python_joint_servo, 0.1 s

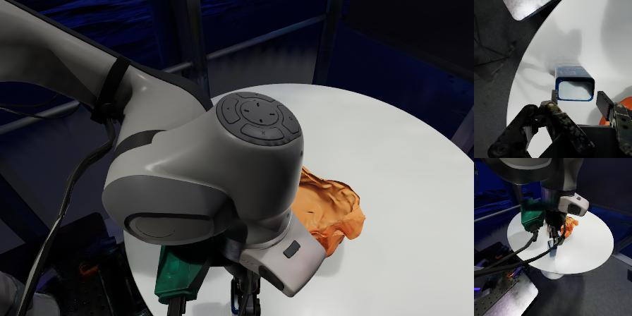R joints -19 -8 -13 -141 -3 130 3, 386 -240 117, -1 0 -100, 52 86 -1, 57. Camera 268 -398 617, 37 58 -72, 84 -54 0
arm.servo_j([-0.329, -0.147, -0.223, -2.463, -0.060, 2.264, 0.053])
arm.gripper.move(0.057)

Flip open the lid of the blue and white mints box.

arm.servo_j([-0.330, -0.133, -0.222, -2.462, -0.056, 2.281, 0.052])
